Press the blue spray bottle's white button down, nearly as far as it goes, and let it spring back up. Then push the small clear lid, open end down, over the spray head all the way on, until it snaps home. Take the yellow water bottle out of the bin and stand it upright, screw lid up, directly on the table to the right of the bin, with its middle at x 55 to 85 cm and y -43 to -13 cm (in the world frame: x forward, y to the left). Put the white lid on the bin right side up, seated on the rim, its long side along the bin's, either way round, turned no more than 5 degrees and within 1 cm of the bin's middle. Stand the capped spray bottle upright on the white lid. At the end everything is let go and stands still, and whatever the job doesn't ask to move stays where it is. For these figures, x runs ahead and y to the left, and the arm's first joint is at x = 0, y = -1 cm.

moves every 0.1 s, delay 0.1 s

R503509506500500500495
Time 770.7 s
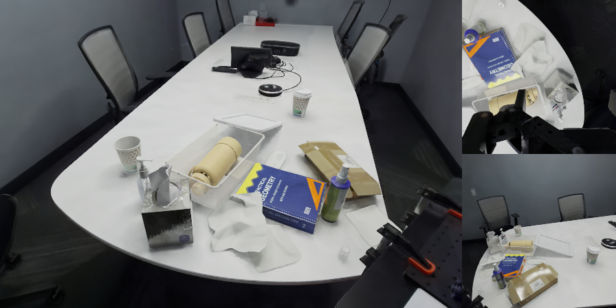C535 R552505341482598506429492430087e672454285

R507518512500500499495
R514536524499501498485
R519549535499501498489
R524561545500501497480
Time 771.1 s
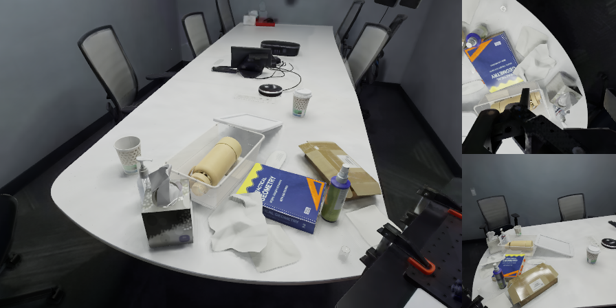C535 R554511343484599505429492431075e672453285

R527567550500501496488
R528570552500502495478
R528571552499502495488
R528570551499502495477
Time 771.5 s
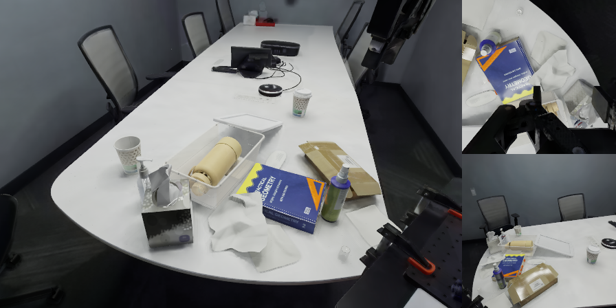C535 R561531356488599504426494433053e669451287

R528570551499502494487
R527570551499501494476
R527571551498501494486
R526573550498501494476
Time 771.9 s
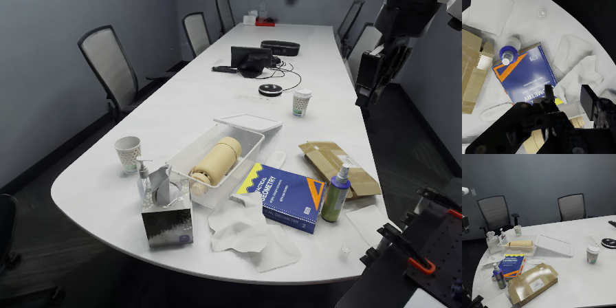C535 R570552370493600503424497435030e659445294

R525574550498501494484
R521574547498501495478
R516574543498500496486
R510567536498500497493
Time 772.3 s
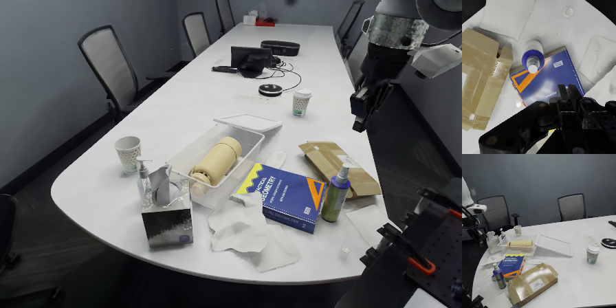C535 R578573383498600501422499437003e644440310

R505560531
R501545524
R499532518
R501515511
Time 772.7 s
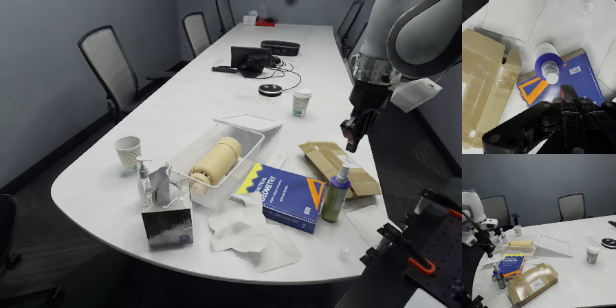C535 R580590389500600499422500438000e632440328

R503502506
R504496505
R503494506
R503494506
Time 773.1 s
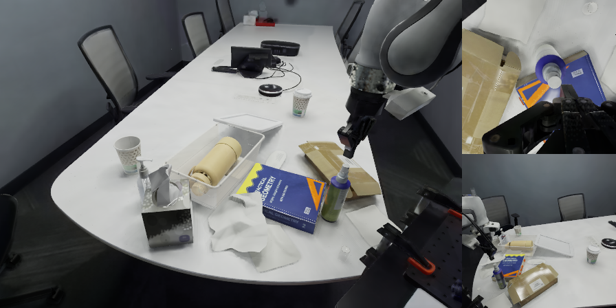C535 R580594389501600498422499438000e629441332

R503494506
R503494506
R503494506
R503494505
R503495504
R502497501
R502499499
